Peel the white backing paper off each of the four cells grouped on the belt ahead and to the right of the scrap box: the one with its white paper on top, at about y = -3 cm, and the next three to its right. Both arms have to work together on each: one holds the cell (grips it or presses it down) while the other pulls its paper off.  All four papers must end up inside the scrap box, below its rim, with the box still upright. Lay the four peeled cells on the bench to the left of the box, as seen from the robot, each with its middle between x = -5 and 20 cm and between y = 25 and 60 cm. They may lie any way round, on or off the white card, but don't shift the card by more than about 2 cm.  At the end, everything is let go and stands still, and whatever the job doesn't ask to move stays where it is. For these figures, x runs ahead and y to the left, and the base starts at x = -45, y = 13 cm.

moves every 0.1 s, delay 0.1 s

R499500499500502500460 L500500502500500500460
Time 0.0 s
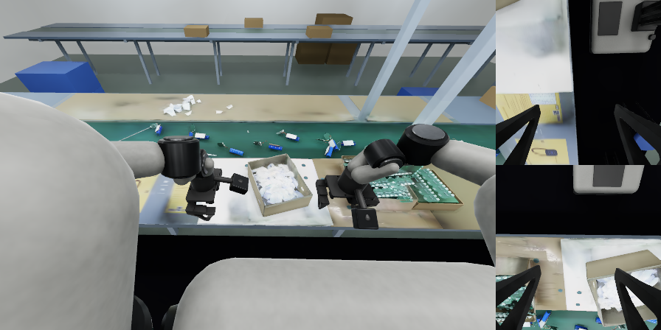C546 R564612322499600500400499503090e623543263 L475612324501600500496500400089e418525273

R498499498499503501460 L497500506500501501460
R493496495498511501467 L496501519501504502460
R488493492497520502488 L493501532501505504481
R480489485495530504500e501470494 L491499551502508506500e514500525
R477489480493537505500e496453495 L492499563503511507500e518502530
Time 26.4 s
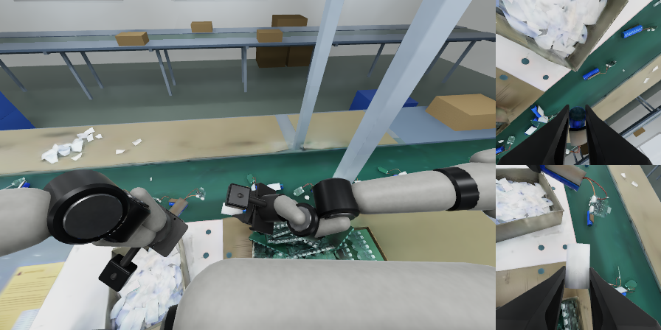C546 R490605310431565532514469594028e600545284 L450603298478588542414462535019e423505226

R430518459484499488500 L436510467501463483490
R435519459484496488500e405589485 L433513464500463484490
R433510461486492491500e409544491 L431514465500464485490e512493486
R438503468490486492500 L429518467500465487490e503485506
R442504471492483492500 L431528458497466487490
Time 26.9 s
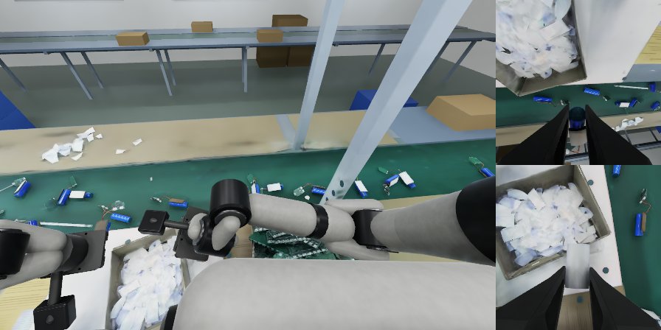C546 R459615293448585510503490599028e560583289 L415608284481594529404489473019e429509205

R451505473496481492500 L444537462497472489490
R456504477497481494500 L452540475499478493490
R470513484499485496500 L473547485498487495490
R480522491501490497500 L486550494499495497490e475509570
R492533495501495497500 L499551499
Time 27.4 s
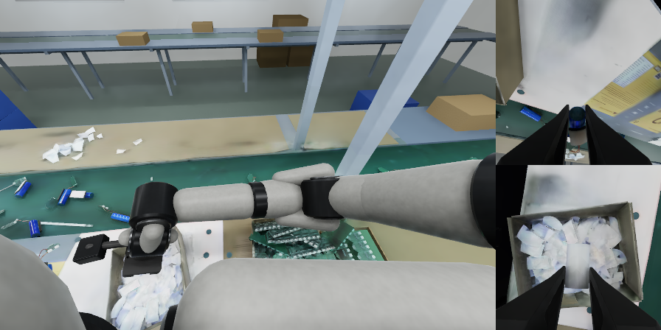C546 R438621282458590488474501597028e536568296 L390628270484597520423500436019e422507224

R497535500 L503554495
R499529499 L504544493497500499490
R500524497 L504533495
R499513498 L503519499
R499506498 L500509501
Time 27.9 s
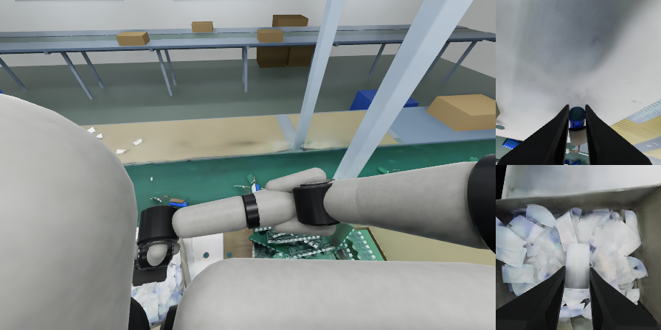C546 R437636282461591488472500596028e534569294 L390648269486597518424501435019e416518247

R499502498 L500503502e497503497
R499501498 L498501502e498501496
R500501499 L499501493
L500502488
L500500496
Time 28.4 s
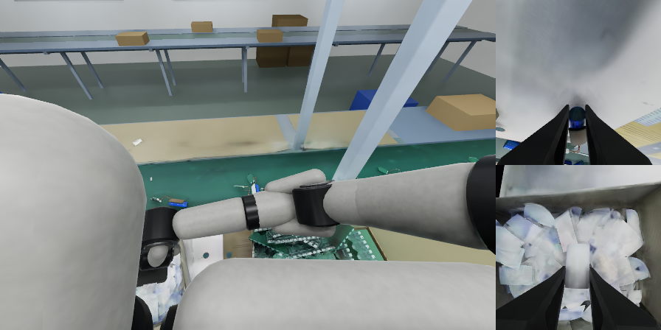C546 R437636282461591488472501596028e534569294 L390649271486597520423502436019e415519248

L500500498
hold
hold
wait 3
R500500500500500500514 L500500499500500500517
R500500500500500500514 L499500500500500500517
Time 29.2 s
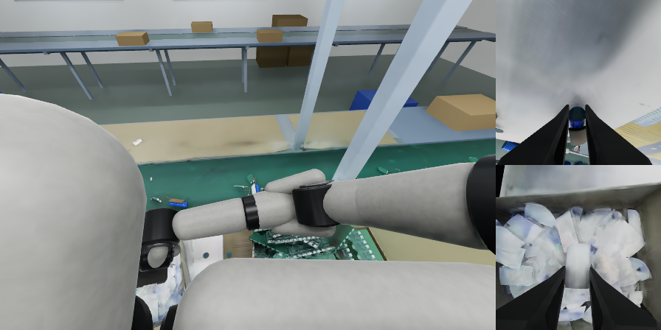C546 R437636281461591488472500596031e533569294 L390649271485597519423501436019e415519248

R500497500500500500509 L500497500500500500515
R500495500 L500495500
R500482500 L499482500
R500468501 L499470502
R502458503 L498457504
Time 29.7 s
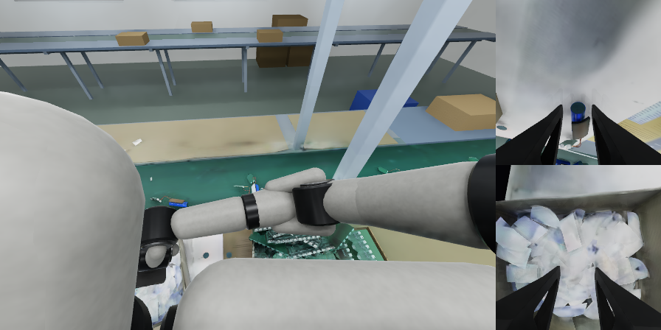C546 R437632281461591487471501596042e534569295 L391645269486598517424501435034e416516244

R507458504 L499451505501501501500
R522469505 L508455512502503501500
R535478506 L516461519503506502500
R553491508501503497500 L532476529502510501500
R561496510501503498500 L541487534502512501500
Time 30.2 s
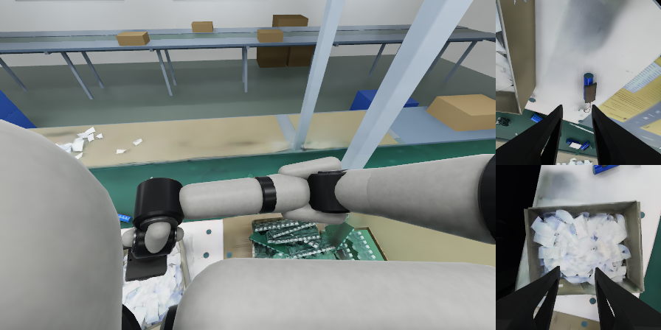C546 R446615280460591487471500596042e542566298 L397626273487598518420500440034e422505226

R566498509501503498500e561491508 L549494537501514500500
R568498512501504497500e564480506 L552497540501515500500
R566495513502503498500 L553498542501516500500
R566495512502503499500 L554499541501516500500
R568496510501503498500 L553498541502516501500
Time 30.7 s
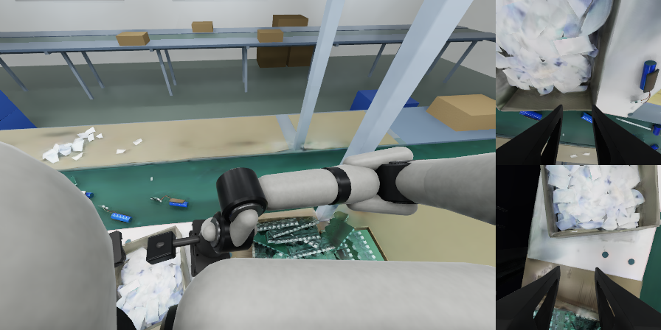C546 R477612282461592489473500596042e572559299 L423624289492598520408501461034e421506229

R570497509501503497500e568439479 L555498541501516500500
R568495510502503497500e563429468 L556498542501515500500
R567494512503503497500 L557499541501516500500
R558494511502503498500 L559501537500516499500
R550495509501503498500 L558501537500516499500
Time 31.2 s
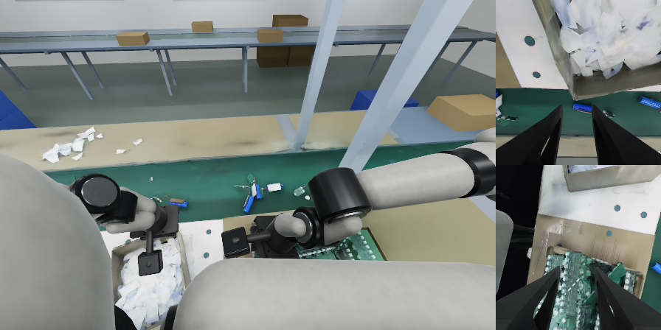C546 R509611283463592490475500597042e601532285 L450623308497597523401500487034e418511248

R532496507e514459466 L558502536500516499500e501523548
R519497505e503469479 L556503535500516500500e505526549
R507496506 L557505532499515499500
R504498505 L558505531499515499500
L555502535501515500500
